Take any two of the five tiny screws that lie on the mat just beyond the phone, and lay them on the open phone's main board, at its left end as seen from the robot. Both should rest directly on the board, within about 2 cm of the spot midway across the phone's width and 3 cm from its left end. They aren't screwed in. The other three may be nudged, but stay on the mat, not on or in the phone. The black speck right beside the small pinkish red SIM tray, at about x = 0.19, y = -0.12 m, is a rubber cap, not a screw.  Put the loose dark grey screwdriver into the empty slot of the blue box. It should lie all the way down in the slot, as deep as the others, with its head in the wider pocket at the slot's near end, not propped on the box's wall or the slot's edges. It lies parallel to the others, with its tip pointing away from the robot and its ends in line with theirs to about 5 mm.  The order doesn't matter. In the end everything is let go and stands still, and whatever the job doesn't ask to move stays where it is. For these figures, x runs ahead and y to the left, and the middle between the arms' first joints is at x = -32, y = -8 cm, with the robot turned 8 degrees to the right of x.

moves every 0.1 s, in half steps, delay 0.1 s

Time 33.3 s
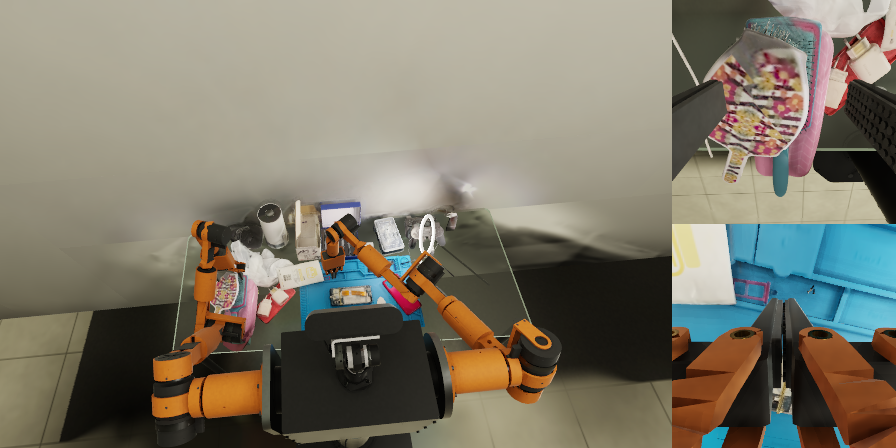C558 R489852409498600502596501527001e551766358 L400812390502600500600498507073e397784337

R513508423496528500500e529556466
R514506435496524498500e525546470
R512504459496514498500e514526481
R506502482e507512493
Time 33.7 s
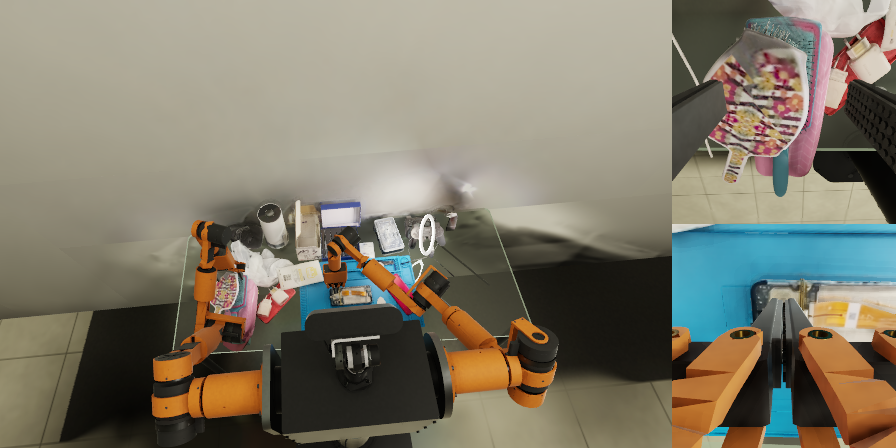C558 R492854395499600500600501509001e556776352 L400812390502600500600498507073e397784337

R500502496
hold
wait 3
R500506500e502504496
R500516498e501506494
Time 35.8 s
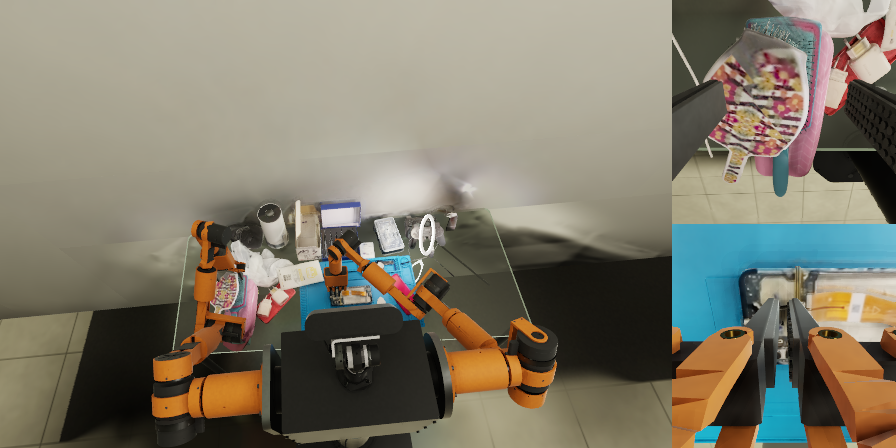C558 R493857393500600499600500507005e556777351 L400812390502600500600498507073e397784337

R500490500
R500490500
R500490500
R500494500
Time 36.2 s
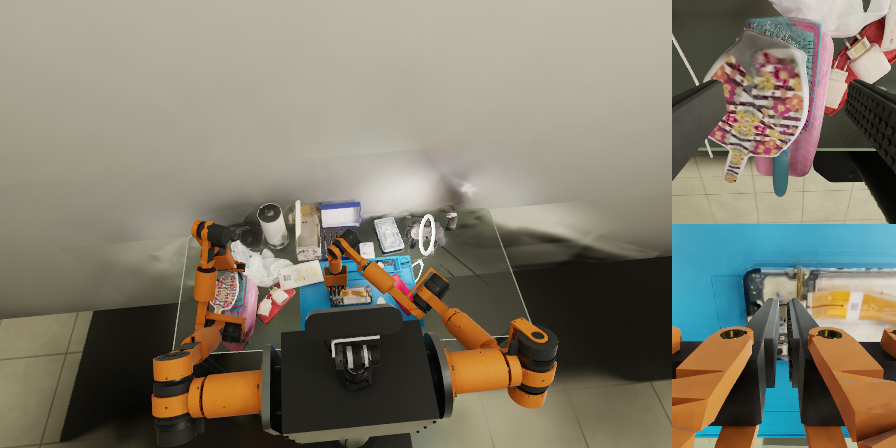C558 R492855393500600499600500507005e556777351 L400812390502600500600498507073e397784337

hold
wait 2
R498500502
R494502503
R492502503
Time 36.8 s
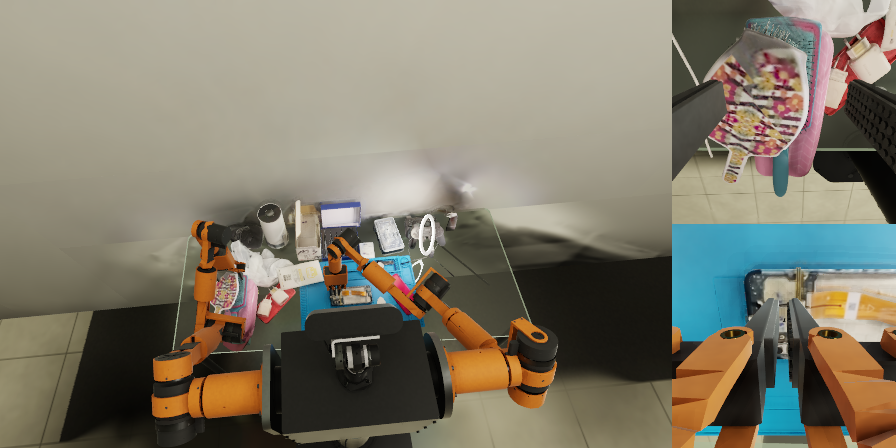C558 R493855394500600499600500507005e556777351 L400812390502600500600498507073e397784337

R494502503
R496502504
R494502503
R494502501
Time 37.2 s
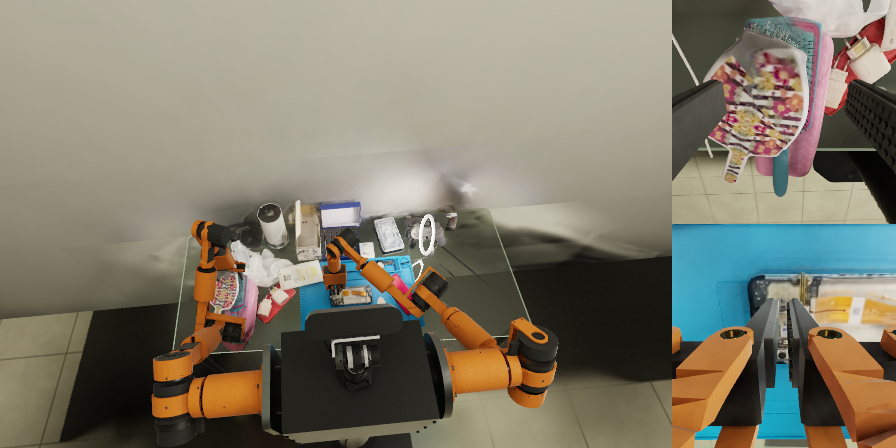C558 R492855394500600499600500507005e555776352 L400812390502600500600498507073e397784337

R496500502
R496500504502498502500
R496502504
R496502504
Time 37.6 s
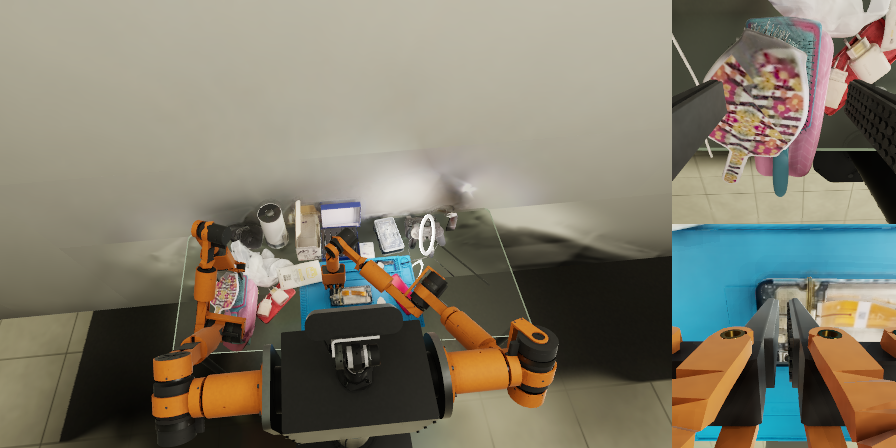C558 R490855395499600500600501508005e554775352 L400812390502600500600498507073e397784337

R496502502
R496500502
R494500501
R494502503
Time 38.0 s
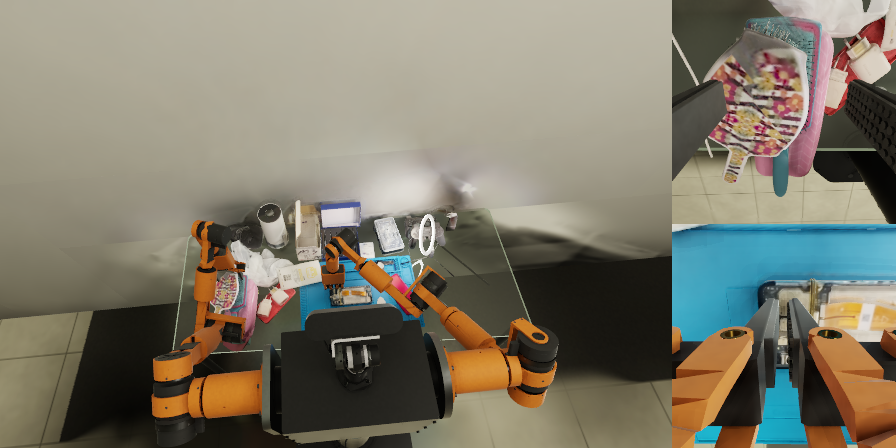C558 R490856395499600500600501507005e554775352 L400812390502600500600498507073e397784337

R496502504
hold
hold
hold
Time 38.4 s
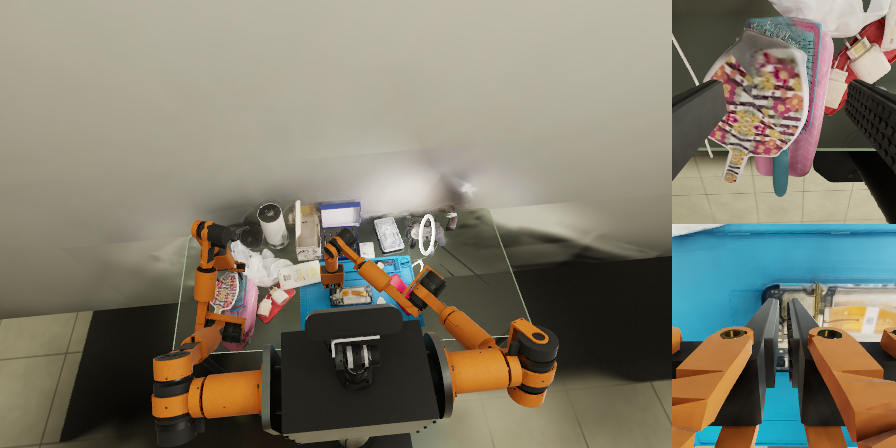C558 R489856396499600500600501508005e553774352 L400812390502600500600498507073e397784337

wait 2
R500500498
R498500496
R501500494
R501500494
hold
R500502498
R500504498
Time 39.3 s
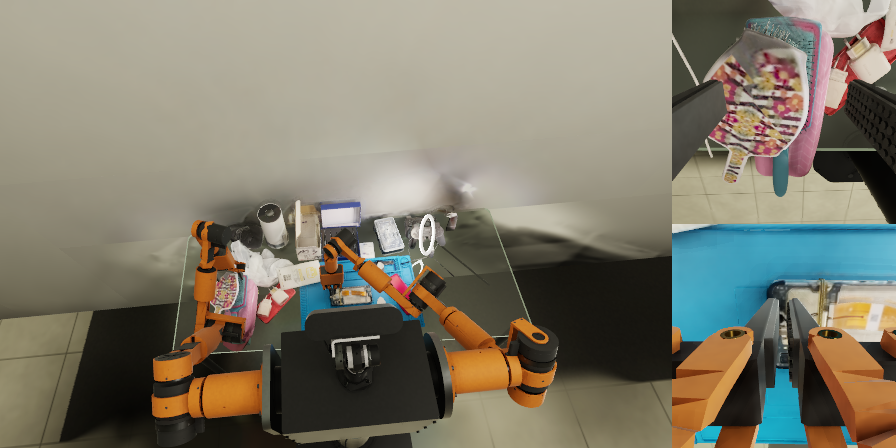C558 R488856395499600500600501508005e553775351 L400812390502600500600498507073e397784337

R500504500
R500504500
R500506500
R500506500
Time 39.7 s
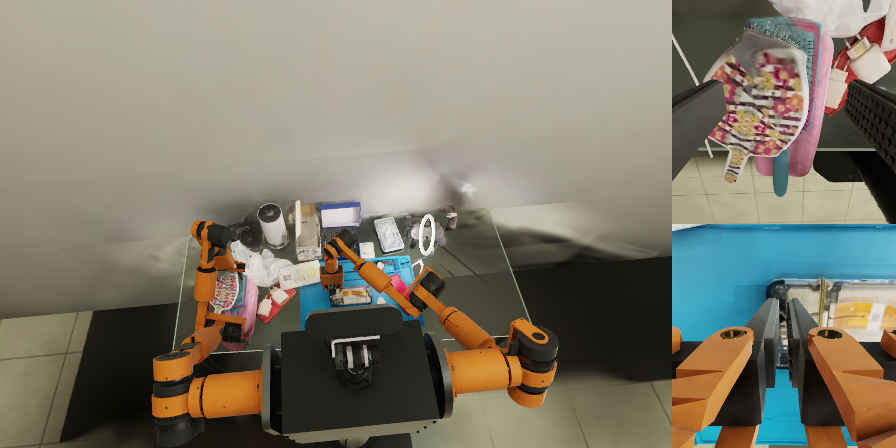C558 R488856395499600500600501508005e553775351 L400812390502600500600498507073e397784337

R500504500
R500504500
R500504498
hold
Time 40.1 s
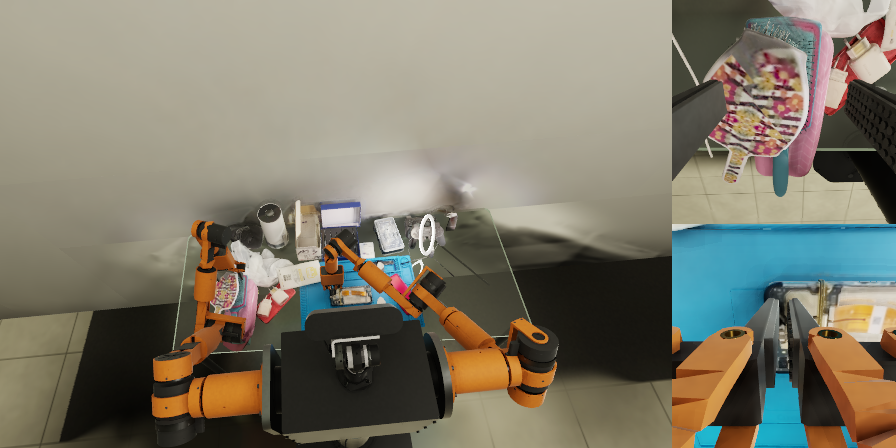C558 R489857395499600500600501507005e553775351 L400812390502600500600498507073e397784337

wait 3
R500502498
R502504498
R502502500500498500495
R500502500500498500495
hold
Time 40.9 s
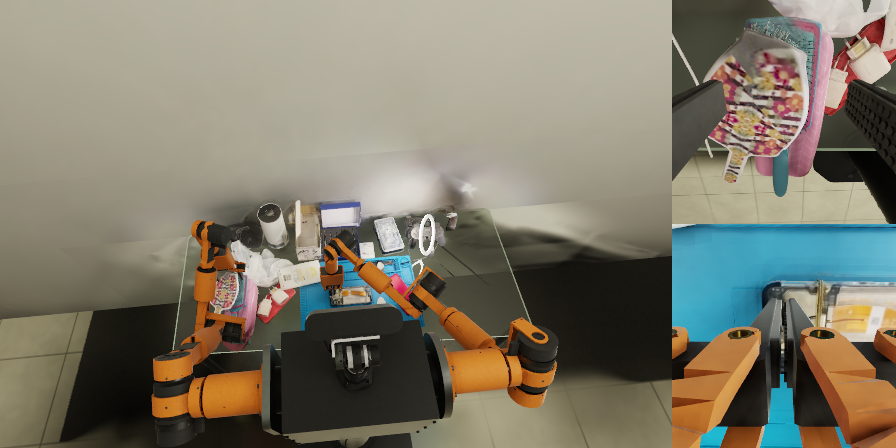C558 R489857395499600501600501508001e553775351 L400812390502600500600498507073e397784337

hold
hold
hold
R500500500500500500508
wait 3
R500494500
R500486500
R502490500
R504498500
R506500501
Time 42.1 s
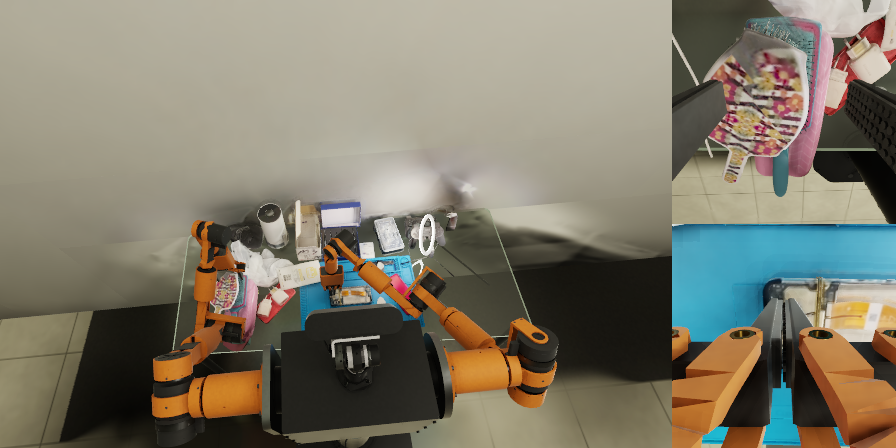C558 R489856395499600500600501509001e553775351 L400812390502600500600498507073e397784337

R504500498
R504500498
R504500500
R504500500
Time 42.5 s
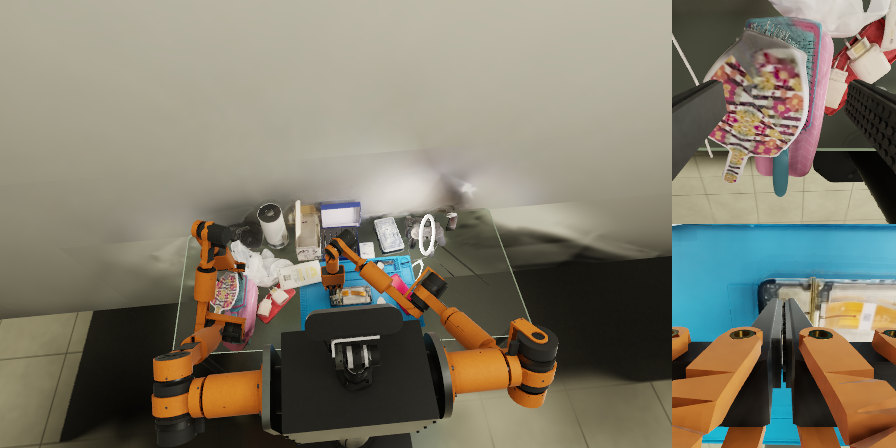C558 R490856395499600500600501509001e554776351 L400812390502600500600498507073e397784337

R506500499
R506500499
R504500500
R504500500
